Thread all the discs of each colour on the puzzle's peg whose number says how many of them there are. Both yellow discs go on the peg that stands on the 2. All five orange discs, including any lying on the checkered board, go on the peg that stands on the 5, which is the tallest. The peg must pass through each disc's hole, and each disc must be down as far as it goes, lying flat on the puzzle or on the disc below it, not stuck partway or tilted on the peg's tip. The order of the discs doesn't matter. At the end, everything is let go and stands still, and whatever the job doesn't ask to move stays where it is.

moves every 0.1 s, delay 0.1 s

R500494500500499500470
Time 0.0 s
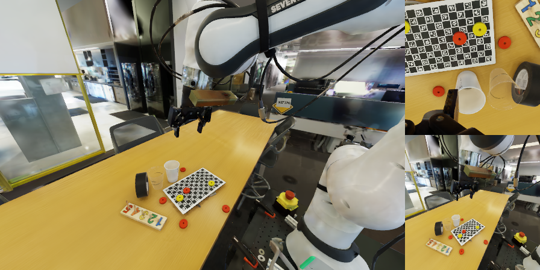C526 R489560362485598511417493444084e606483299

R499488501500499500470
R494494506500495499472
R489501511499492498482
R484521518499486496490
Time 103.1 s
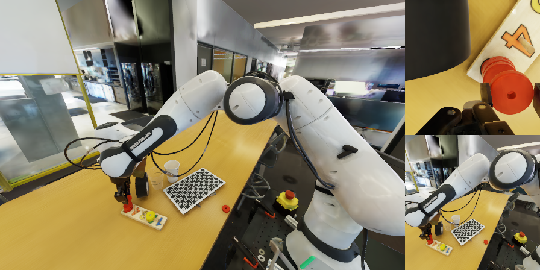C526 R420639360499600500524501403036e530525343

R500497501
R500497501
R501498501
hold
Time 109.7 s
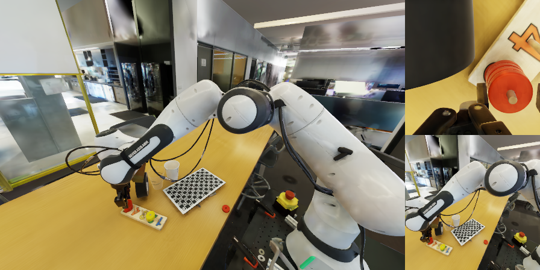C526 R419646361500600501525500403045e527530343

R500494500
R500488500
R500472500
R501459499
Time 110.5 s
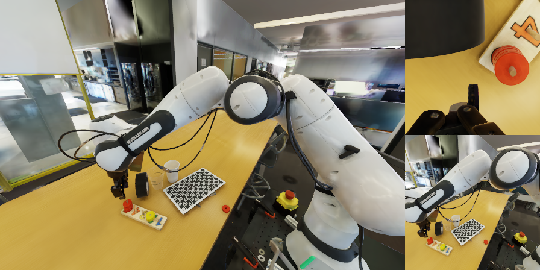C526 R418631363499600504524504403054e531523342

R555491493496499498500
R569497494496499499500
R580499494496498500500
R588498493496497500500
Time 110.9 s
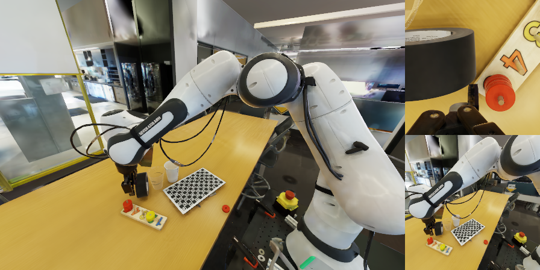C526 R431628364501600503524503403054e539512342

R591498493497496501500
R591497493497496501500
R590497492498496502500
R588497493498497502500
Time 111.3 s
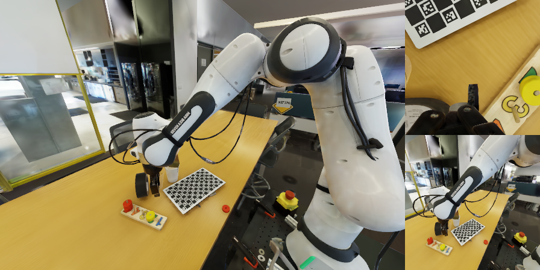C526 R457630364502600502525501403054e553499340

R585498493498497502500
R583498494499496502500
R580499496499496503500
R578500497500496503500
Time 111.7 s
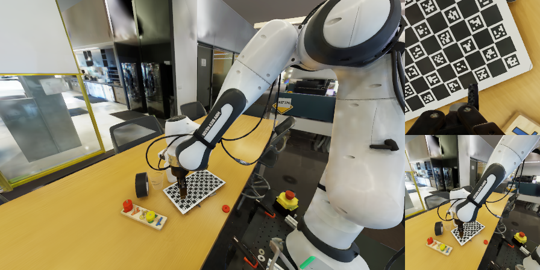C526 R485633364503600500527500404054e566489334

R576502498500496503500
R574503500500496503500
R569505501501496503500
R564507504501496503500
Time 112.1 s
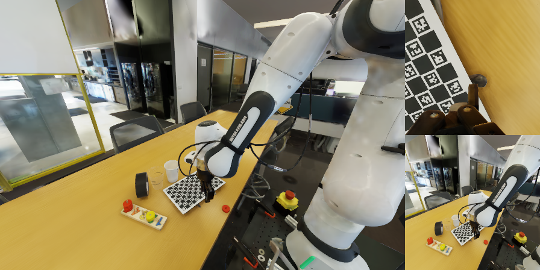C526 R511637362503600499528498404054e577484327

R552508505501496503500
R540509506501496503500
R525508507501497503500
R514509508501497503500
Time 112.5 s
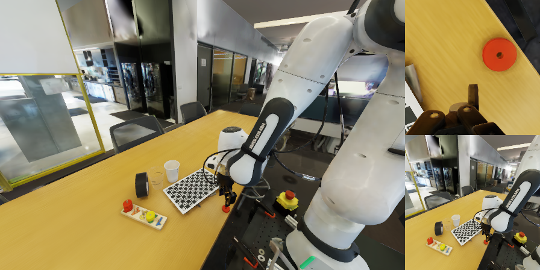C526 R531641362502600499530499405054e582483323

R504508508501497503500
R497509509501497503500
R491509509500497502500
R488510510500497502500
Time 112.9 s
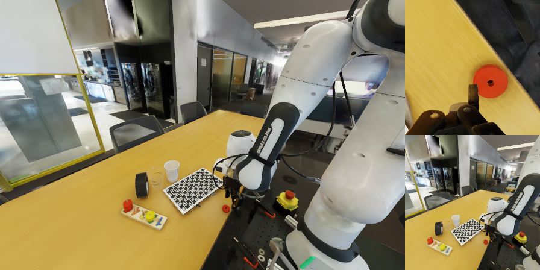C526 R537644361501600500530500405054e583483324

R486508510
R485506510
R485504509
R484502509
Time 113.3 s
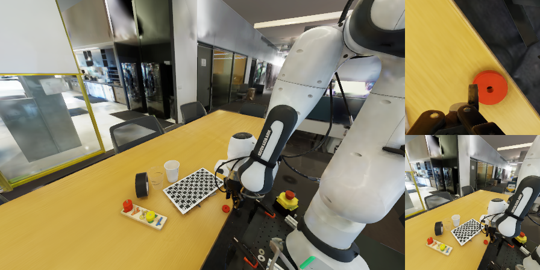C526 R538646361501600500531500405054e581483327

R484501510
R484501510
R485501509
R489502506
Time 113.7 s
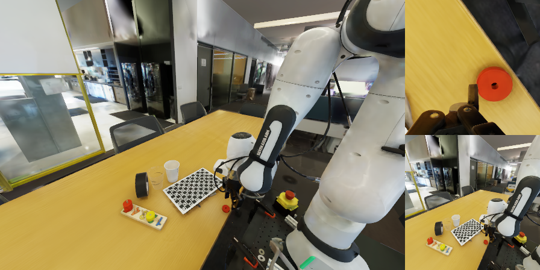C526 R536646362500600501532501405054e581484328

R494502503
R498502500
hold
hold
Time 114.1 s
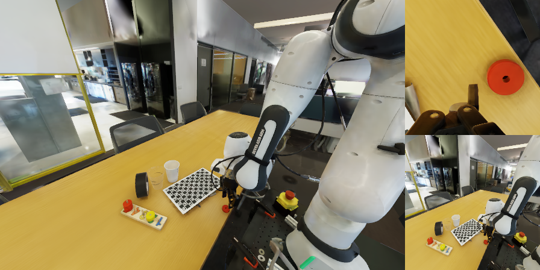C526 R533647364499600500532500405054e579484330

R501498499
R501498500
R501498500
R501498500
R501498500
R501498500
R501498500
R501498500
R501498500
R501498499
R501498499
R501499499
hold
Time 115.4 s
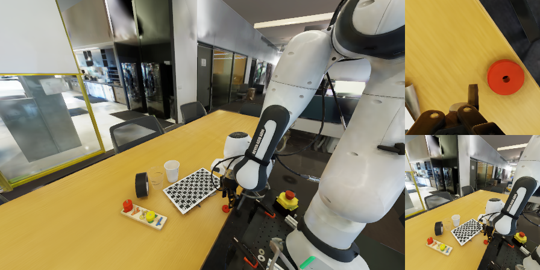C526 R533647364499600500532501405054e579484330

hold
hold
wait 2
R498508501
R497514501
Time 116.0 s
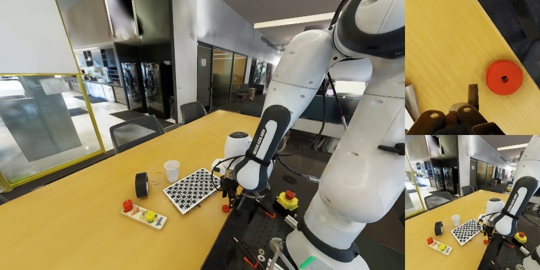C526 R534646363500600501532501405054e579484330

R497519502
R498520502
R497521501
R496520501
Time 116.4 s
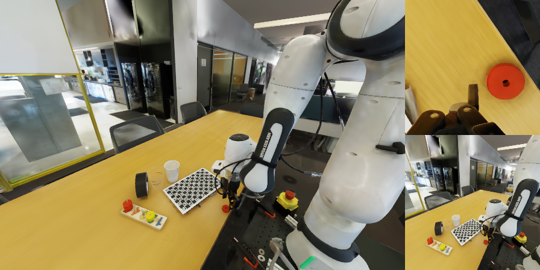C526 R534648363499600502533502405054e578485333

R495520501
R496519501
R497519502
R497519503
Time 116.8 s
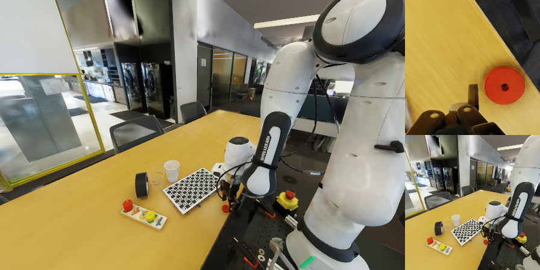C526 R534652363499600501532502405054e575487337

R497517503
R498515504
R498512504
R498510505
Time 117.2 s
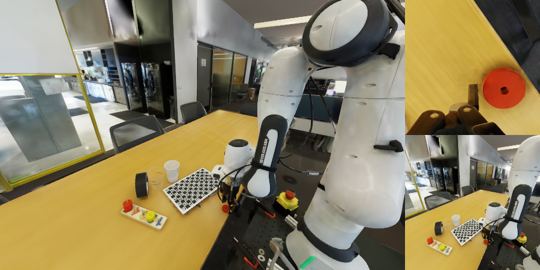C526 R534654362499600501532501405054e572488339

R498509505
R498508505
R499508504
R499507502
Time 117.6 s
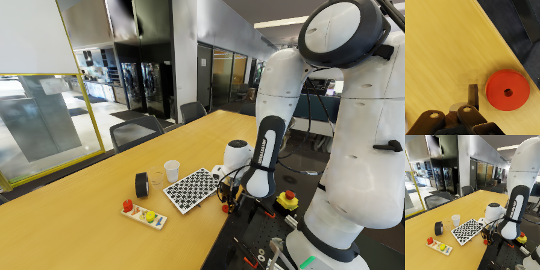C526 R533655363499600501532501405054e571489340

R500504501
hold
hold
R500498500
